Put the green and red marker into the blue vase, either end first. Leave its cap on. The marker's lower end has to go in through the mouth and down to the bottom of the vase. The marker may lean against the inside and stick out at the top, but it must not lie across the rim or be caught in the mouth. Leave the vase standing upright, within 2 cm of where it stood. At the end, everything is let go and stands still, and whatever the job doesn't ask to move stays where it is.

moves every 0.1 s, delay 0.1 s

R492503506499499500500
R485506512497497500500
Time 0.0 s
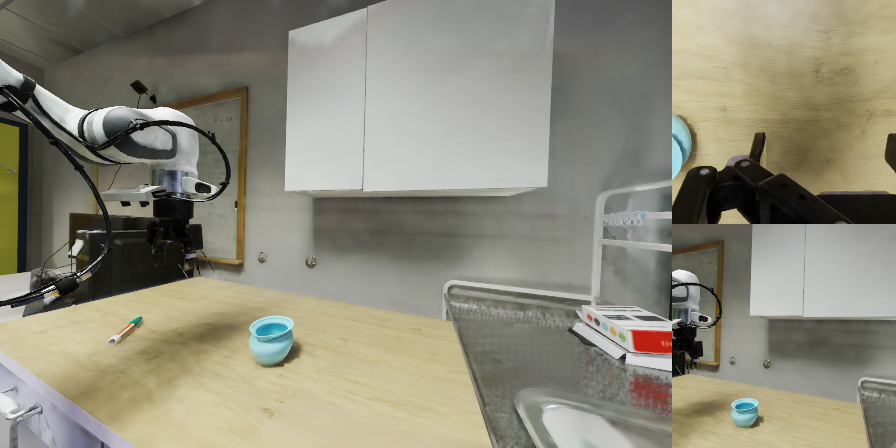C501 R406532372499600502406498533088e366450258

R474510520495496500500
R466513528493495500500
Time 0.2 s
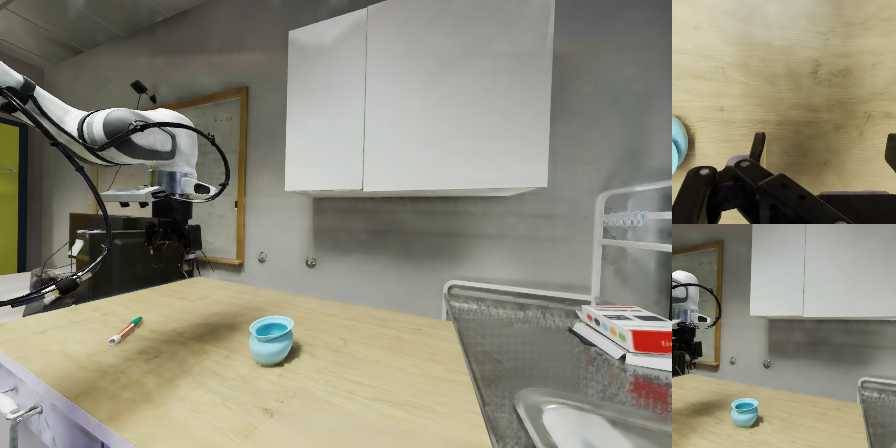C501 R404533373499600501405499531088e366450259

R465513532493495500500
R463513535493495501500
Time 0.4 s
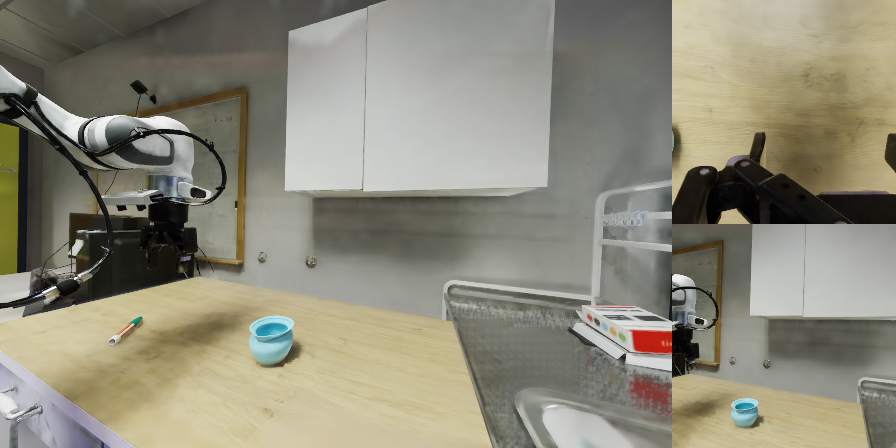C501 R399536375501600498404501528088e367448262

R463513537492495502500
R462514538492494502500
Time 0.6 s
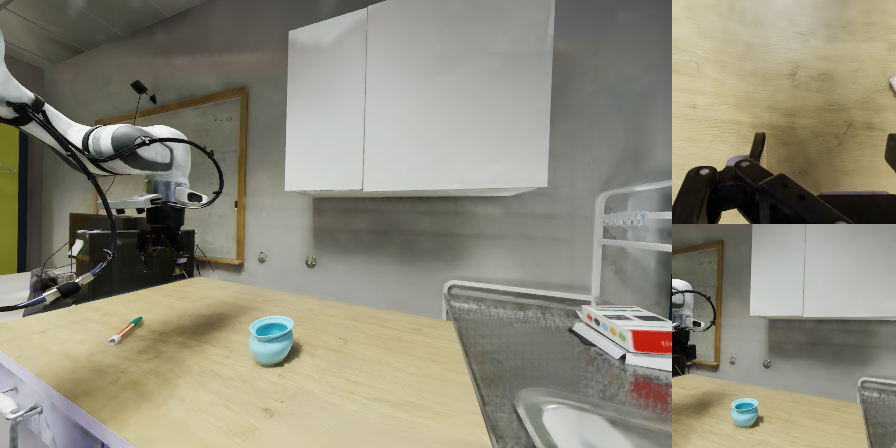C501 R393538380501600493403503524088e369446269

R461514538491494502500
R460515537490494502500
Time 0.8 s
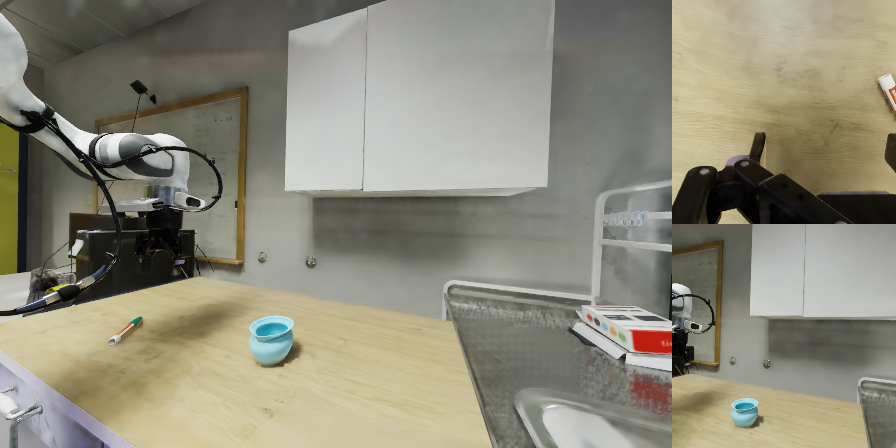C501 R389540383502600491402504521088e370445274

R459515536489494502500
R460515534488493502500
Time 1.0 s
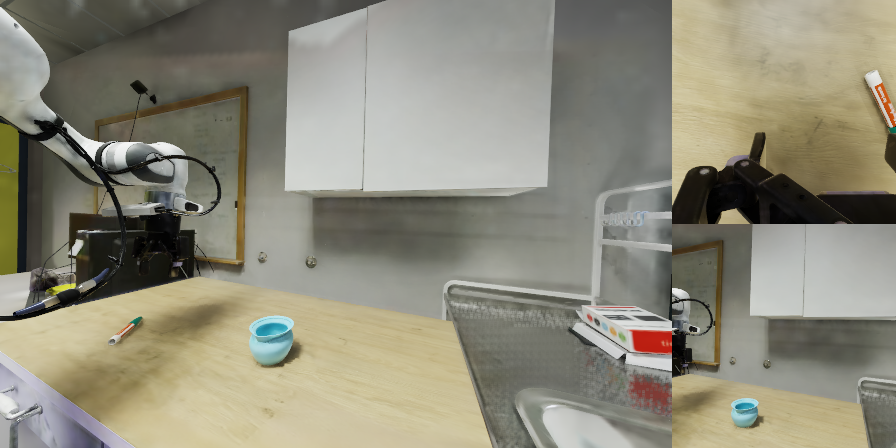C501 R383543388502599487402504517088e371445281

R460515533487492501500
R462515533486492500500
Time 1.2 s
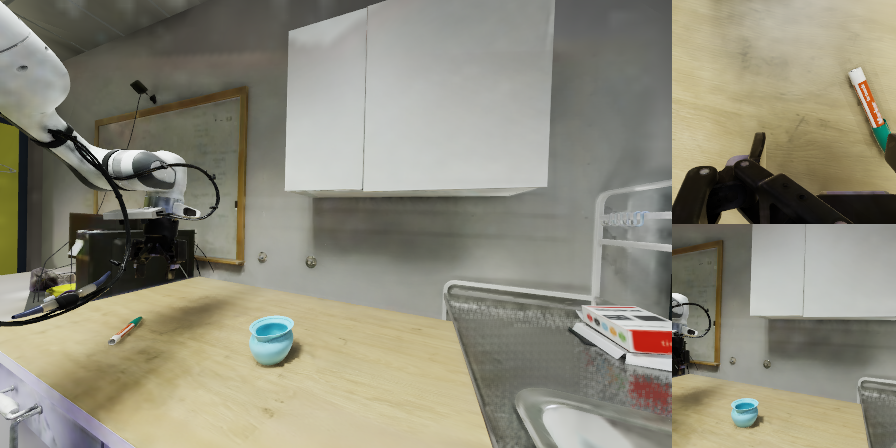C501 R377546392502598483401504512088e372444289

R463516533485491499500
R465517533484490499500
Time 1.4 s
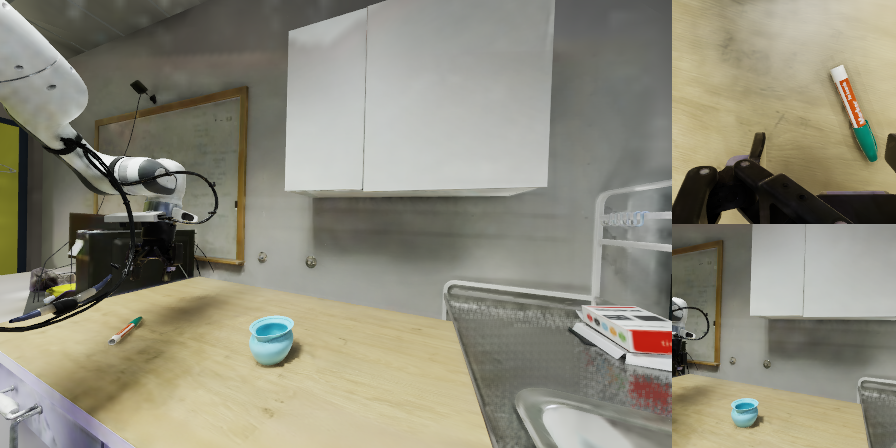C501 R371548396502597477400504507088e373445297

R468517532485490499500
R470518531483489498500
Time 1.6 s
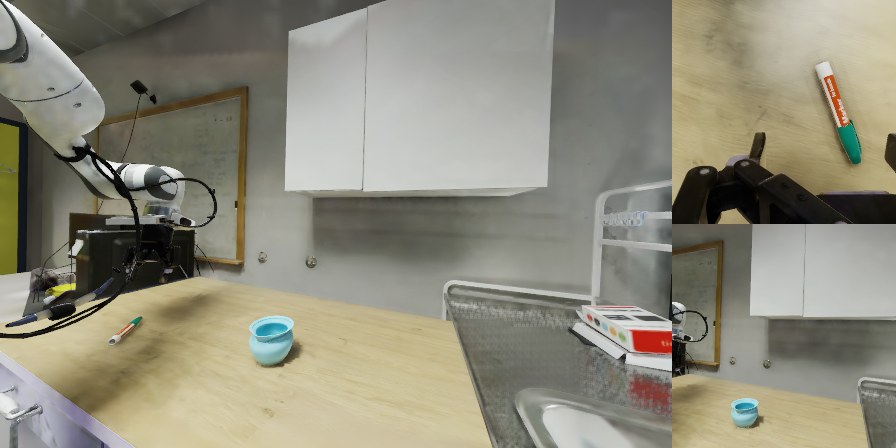C501 R365551400503596471400504501088e374447307

R473518528483488498500
R477515525485490498500
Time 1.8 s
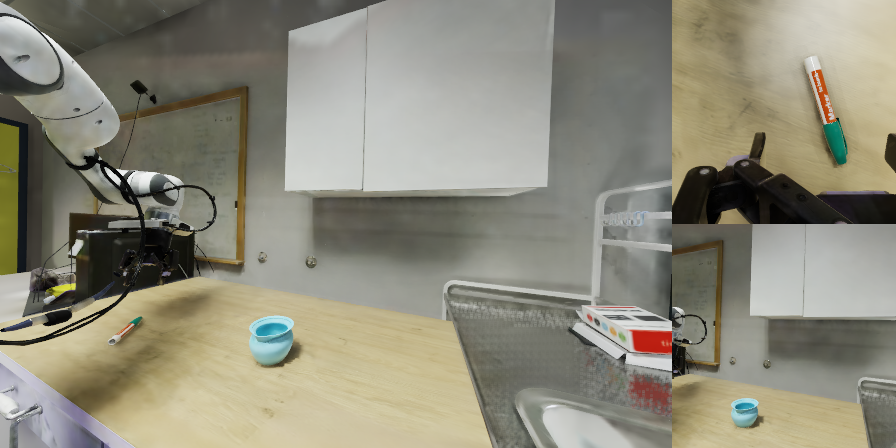C501 R361554403506593464400504495088e375450316

R481514522486490498500
R486512518486490498500
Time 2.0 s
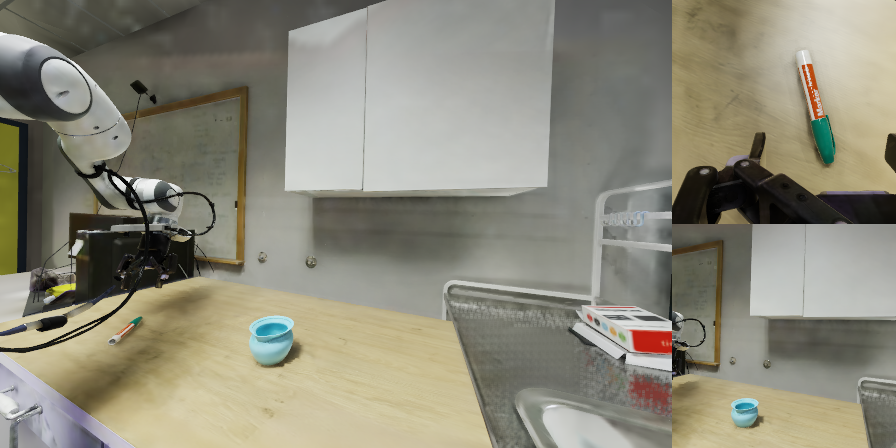C501 R357558405508590458401504489088e375453324

R489509515487490498500
R492506513490491499500
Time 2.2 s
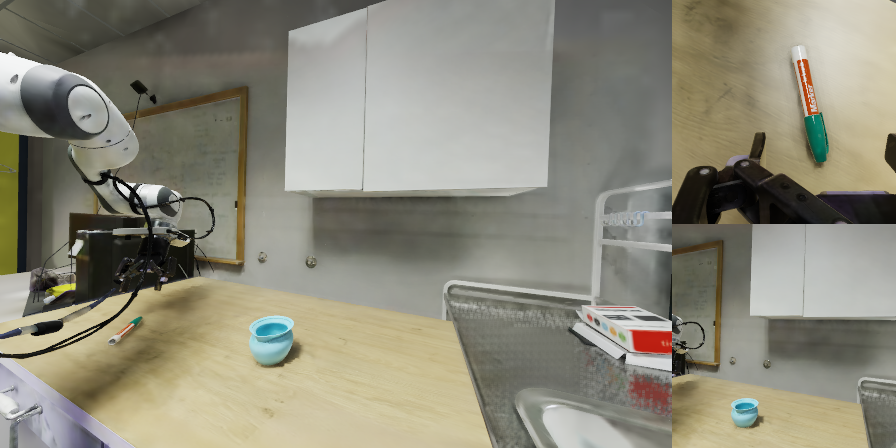C501 R355560407511587453401504485088e374457331

R494505511490491499500
R497504508491491499500
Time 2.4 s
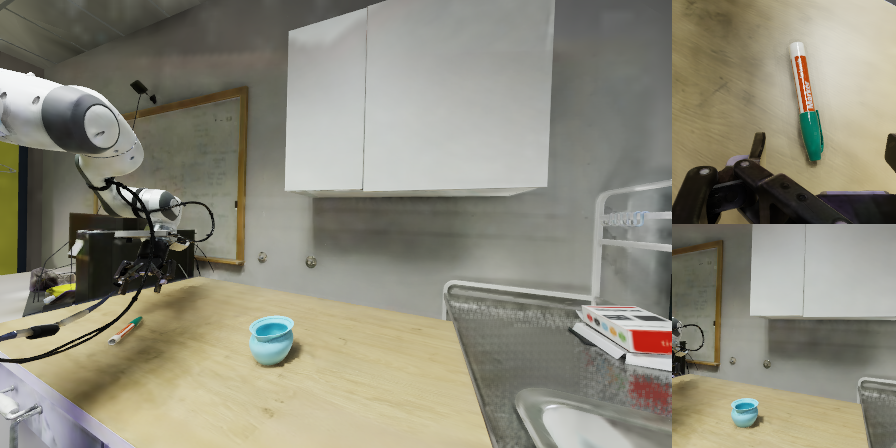C501 R353562408513585449402503480088e374460336

R498503507491491499500
R498504506491491499500
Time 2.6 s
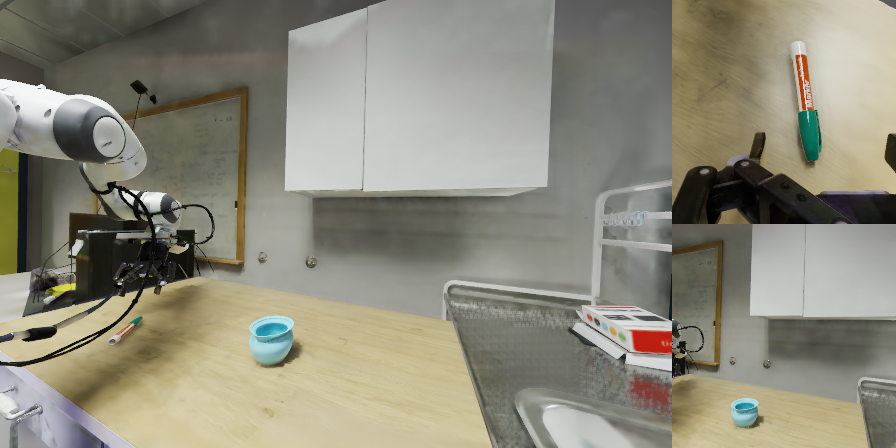C501 R352563408515583446403502477088e373463339

R499501505493494499500
R500501505493494499500
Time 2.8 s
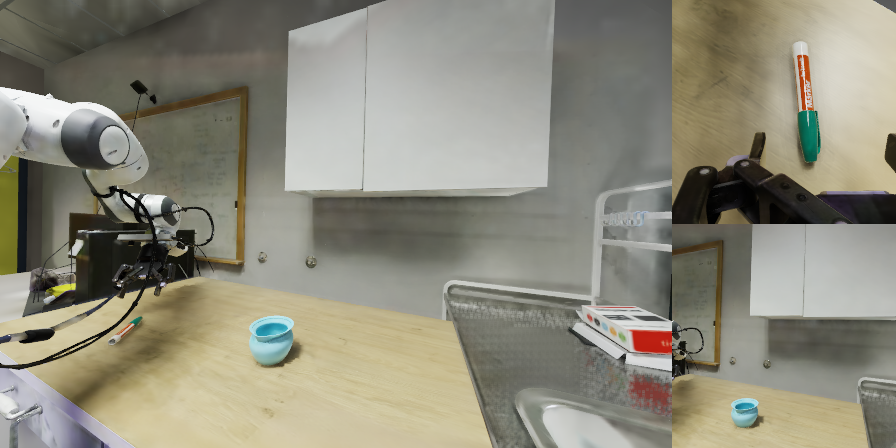C501 R352565408517581444404502473088e373465341

R501501503493493499500
R501499503494494499500
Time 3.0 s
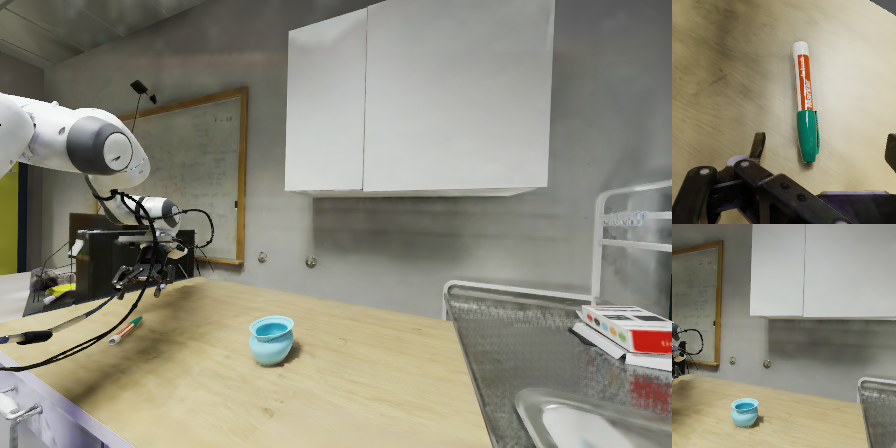C501 R352565408518579442404501471088e372467343

R501498504496496499500
R501496504497497499500
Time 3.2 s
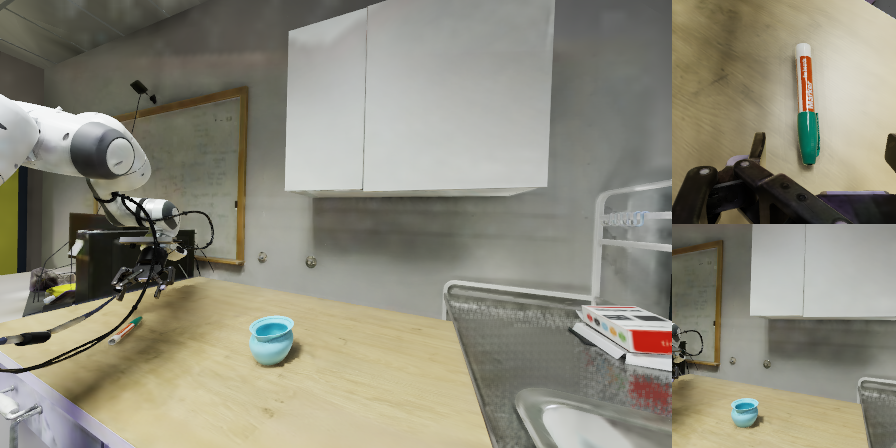C501 R352566408520577440405500469088e372469345

R502495504
R502494504
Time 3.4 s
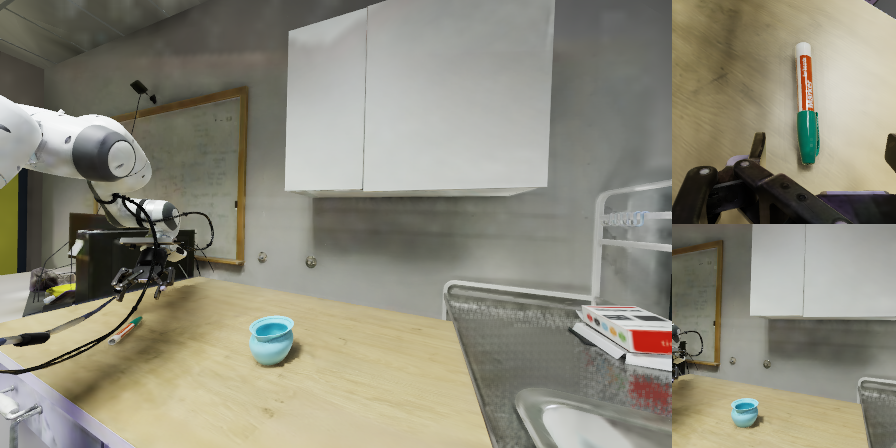C501 R352567408520577440405500468088e372469345

R501494503
R500496503
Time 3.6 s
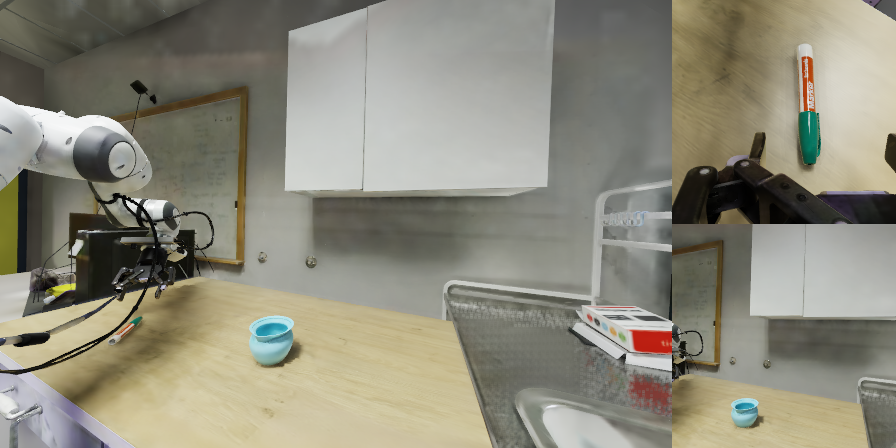C501 R352566408521577439405500468088e372469346

R500498502
hold
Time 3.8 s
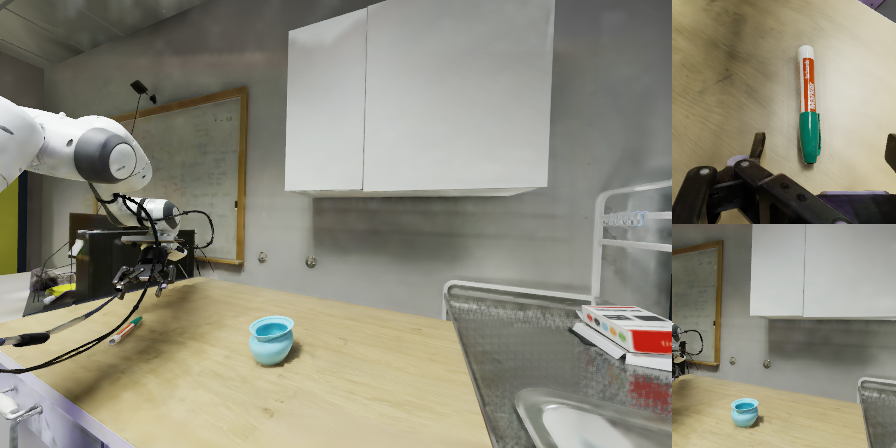C501 R352565409521576439406500467088e371470346

hold
hold
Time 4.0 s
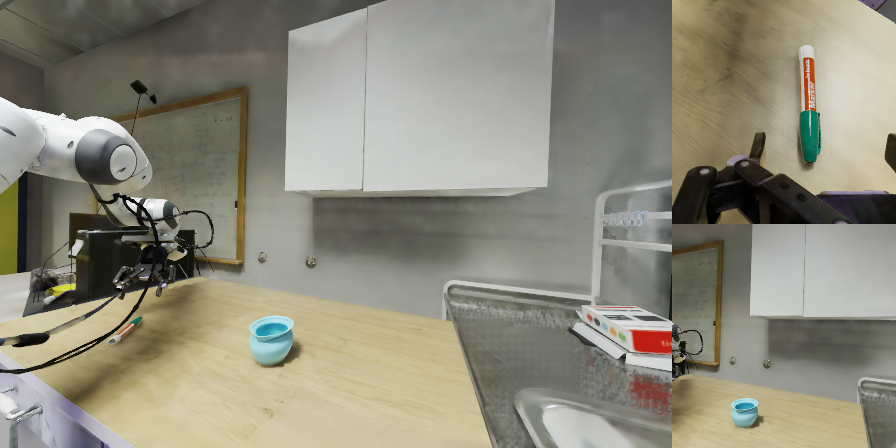C501 R352565409522576439406500467088e371470346

hold
hold
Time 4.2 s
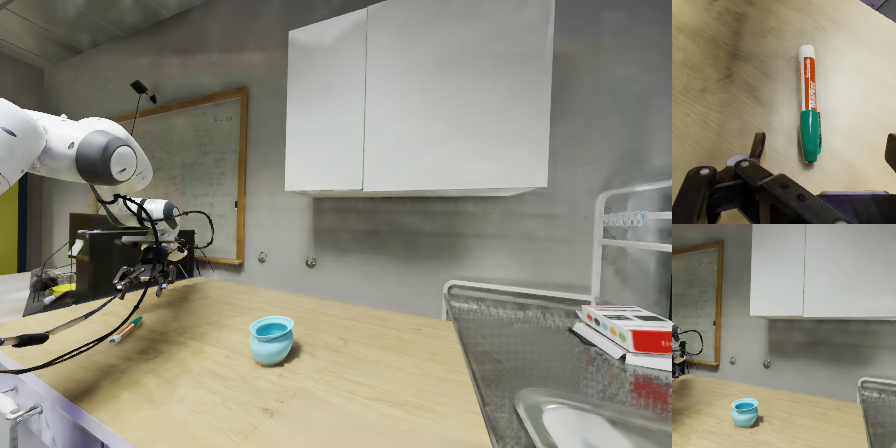C501 R352565409522576439406500467088e371471347

hold
R502508496
R504516492
R506527487
R508535483
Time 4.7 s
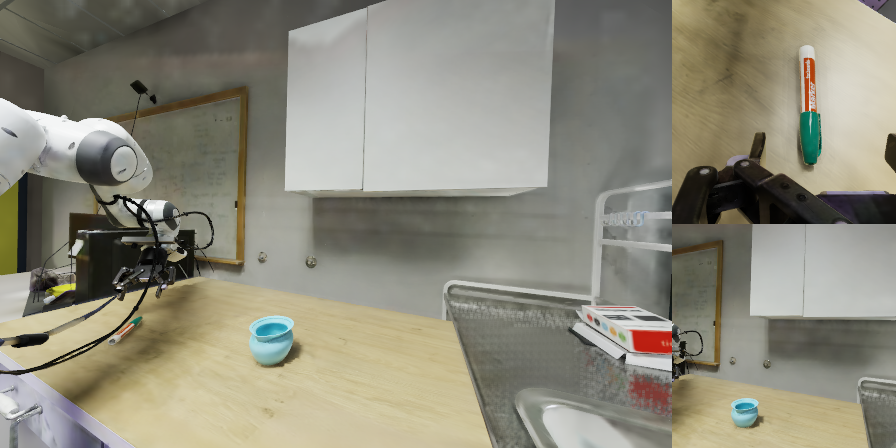C501 R352567408522575438406500466088e371471347

R509536483
R509533484
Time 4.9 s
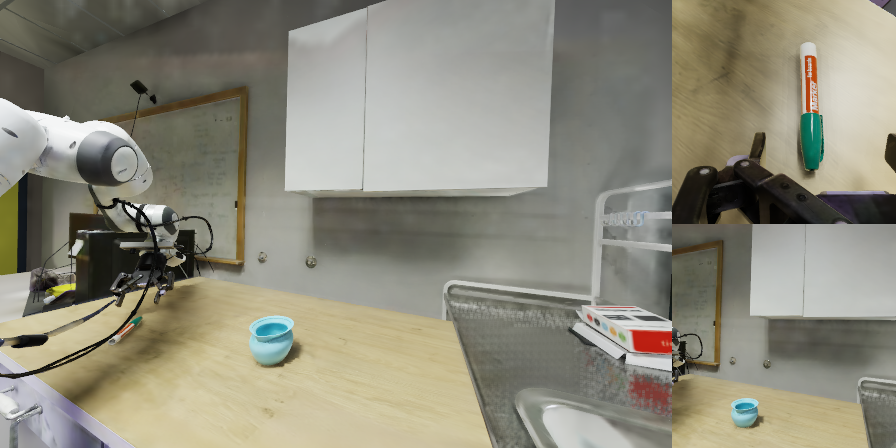C501 R353571406522575438406500466088e372471347

R508525487503502501500
R506519490503502501500
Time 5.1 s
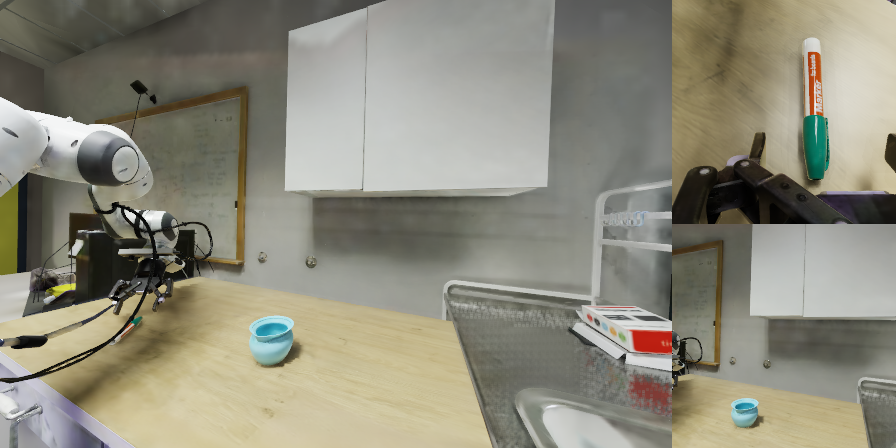C501 R354576404522575437406499466088e372471347

R505511493503502500460
R504506495503502500460
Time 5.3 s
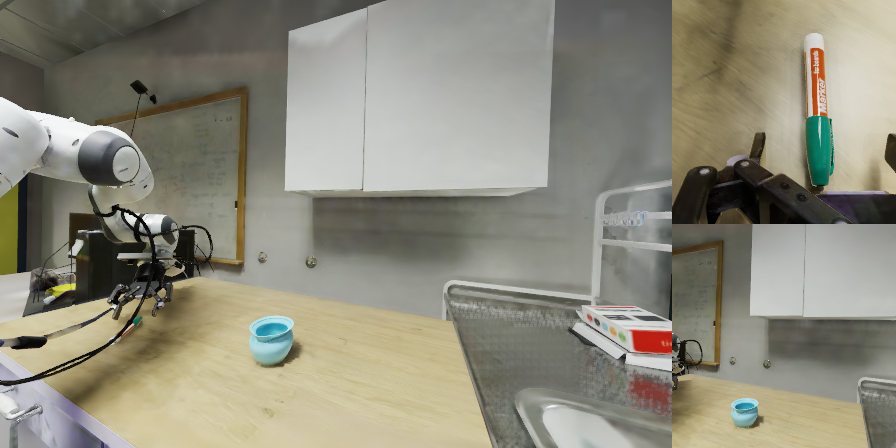C501 R354578403522575437406499466087e373471347

R503503497503502500460
R503503497503502500460
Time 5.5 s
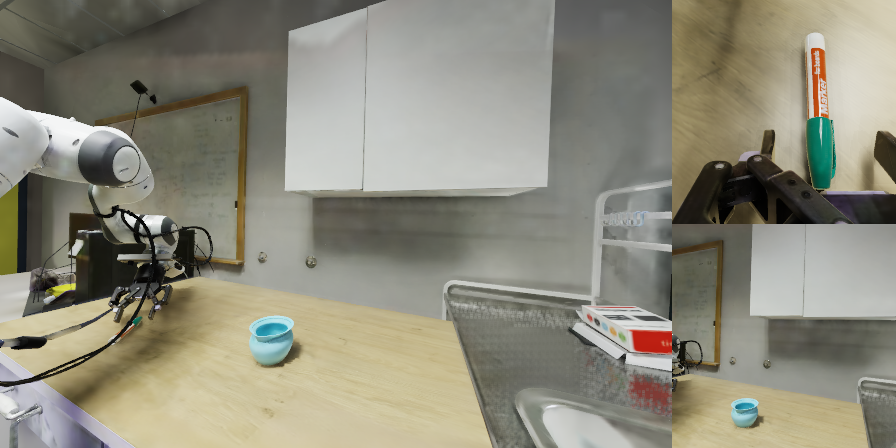C501 R354579403522575437406499466072e373471347

R503503497503502500460
R503503497503502500460
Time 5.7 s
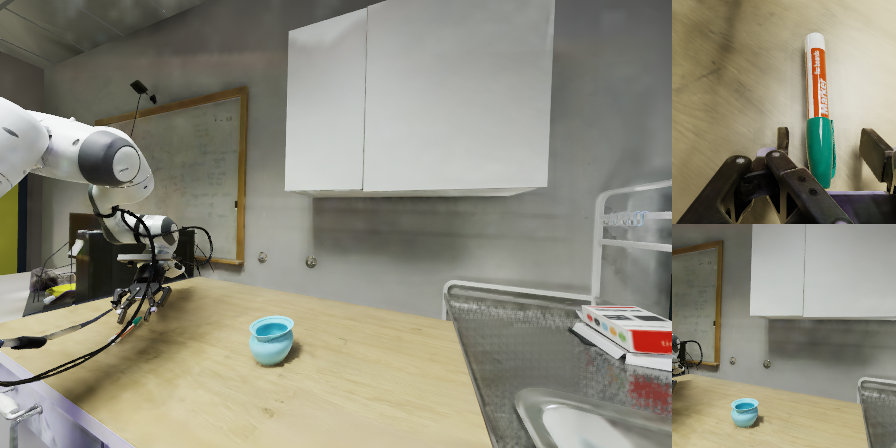C501 R354579403522575437406499466048e373471347

R503501497503502500460
R502500496502501500461
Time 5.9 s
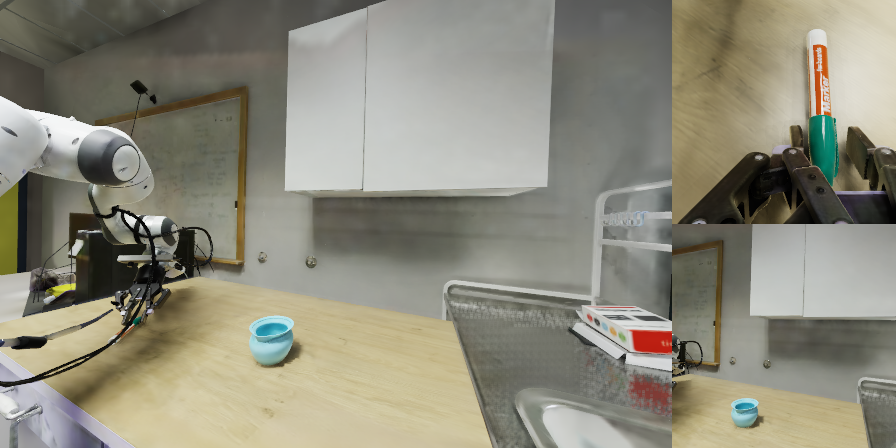C501 R355580403522576438406499466034e373470347

R500498497501501500470
R498498498501501500479
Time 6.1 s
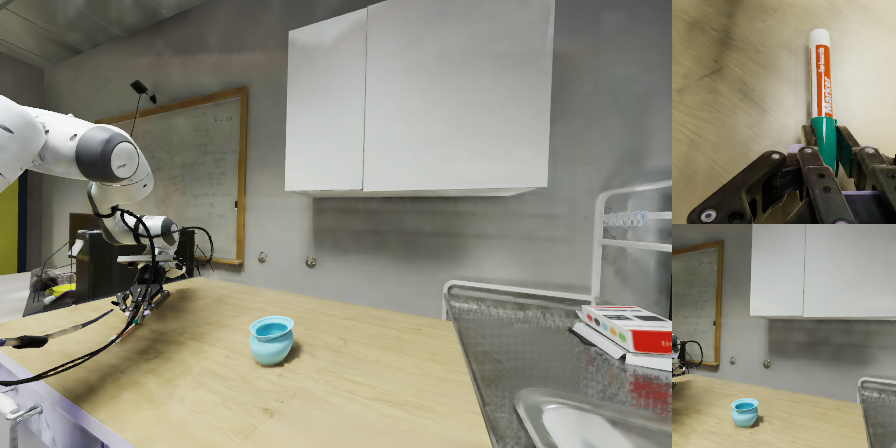C501 R355580403522576439406500466021e373469346

R497499499500501500479
R497500500500501500479
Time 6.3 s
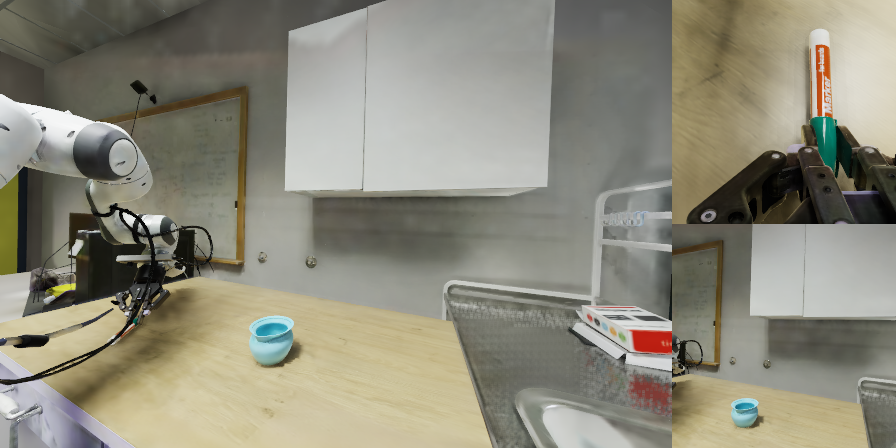C501 R356579402522577439406500467021e373469345

R497501500
R497501500
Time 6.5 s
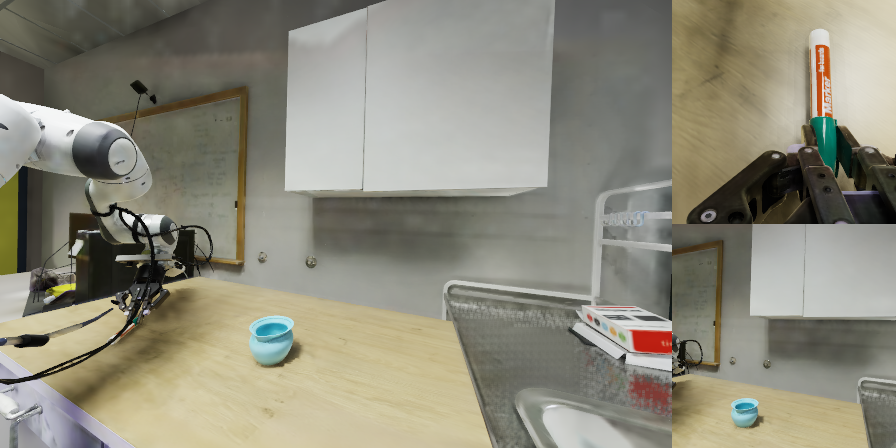C501 R356579402522577440406501467021e373468345

R497501500
R498501501
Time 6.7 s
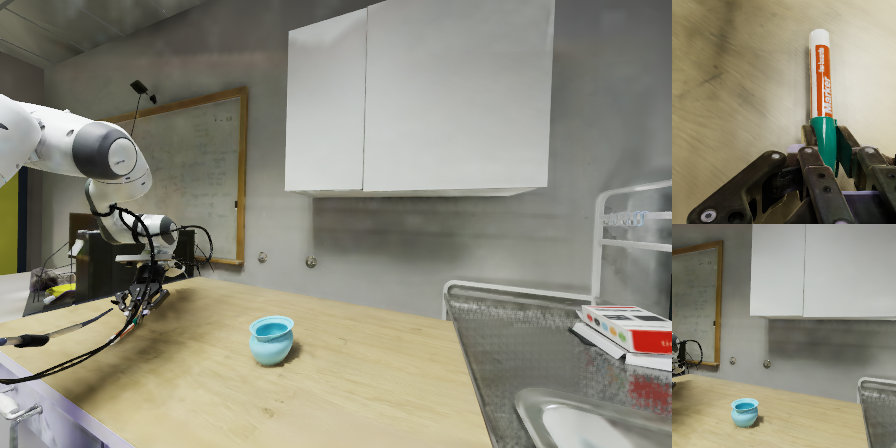C501 R355579402522577439406501467021e373468345

R500493501
R502484500
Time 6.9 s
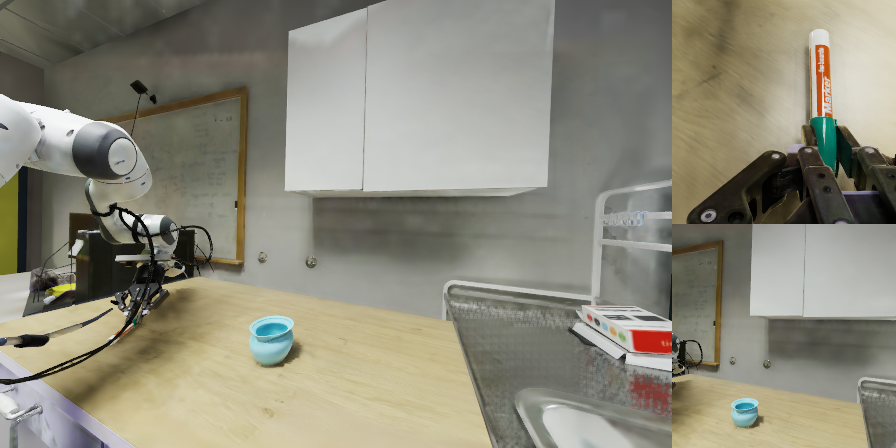C501 R355579402521577439405500467021e373468345

R514470499505500502490
R526458497510500504490
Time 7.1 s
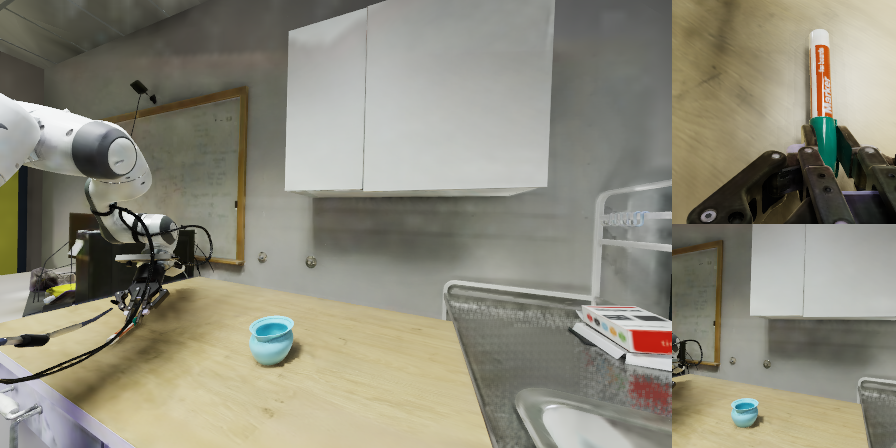C501 R355578402521577440405501468021e373467344

R543451492514499506490
R556449487517499507490
